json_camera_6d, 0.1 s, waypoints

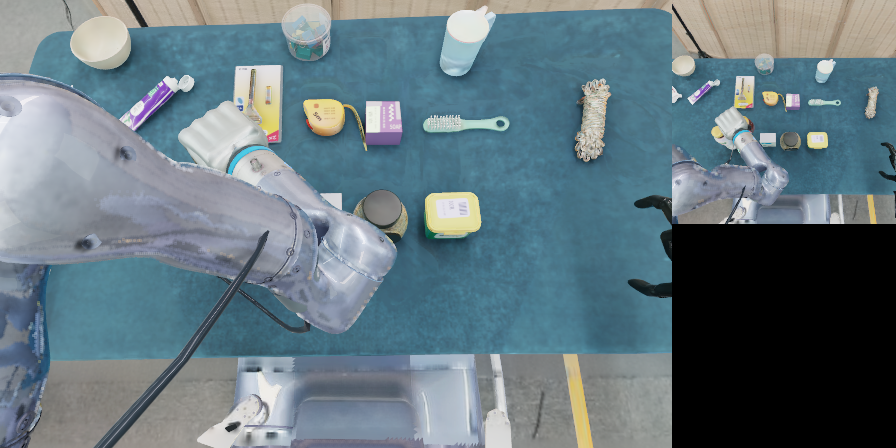R 400 28 549, -50 -10 86, -2 -99 -13, 94, tips -33 75 127, -43 156 129, -41 81 83, -52 85 62, -65 76 51. L -113 -98 576, 19 6 98, -73 -66 18, 36, tips -16 93 118, -5 125 144, 11 77 95, 23 85 78, 40 86 69. Camera 715, -4 -33 -94
{"right": {"position": [0.400, 0.028, 0.549], "rotation": [-0.863, 0.086, -0.497, -0.024, -0.991, -0.129], "gripper": 0.094, "thumb": [-0.033, 0.075, 0.127], "index": [-0.043, 0.156, 0.129], "middle": [-0.041, 0.081, 0.083], "ring": [-0.052, 0.085, 0.062], "little": [-0.065, 0.076, 0.051]}, "left": {"position": [-0.113, -0.098, 0.576], "rotation": [-0.656, 0.751, 0.080, -0.730, -0.658, 0.184], "gripper": 0.036, "thumb": [-0.016, 0.093, 0.118], "index": [-0.005, 0.125, 0.144], "middle": [0.011, 0.077, 0.095], "ring": [0.023, 0.085, 0.078], "little": [0.040, 0.086, 0.069]}}

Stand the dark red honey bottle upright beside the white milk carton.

{"right": {"position": [0.400, 0.027, 0.549], "rotation": [-0.861, 0.088, -0.500, -0.026, -0.991, -0.129], "gripper": 0.097, "thumb": [-0.033, 0.076, 0.127], "index": [-0.043, 0.155, 0.129], "middle": [-0.041, 0.081, 0.083], "ring": [-0.051, 0.085, 0.062], "little": [-0.065, 0.076, 0.051]}, "left": {"position": [-0.108, -0.056, 0.592], "rotation": [-0.530, 0.848, 0.029, -0.839, -0.528, 0.130], "gripper": 0.009, "thumb": [-0.016, 0.093, 0.118], "index": [-0.005, 0.125, 0.144], "middle": [0.011, 0.077, 0.095], "ring": [0.023, 0.085, 0.078], "little": [0.040, 0.086, 0.069]}}
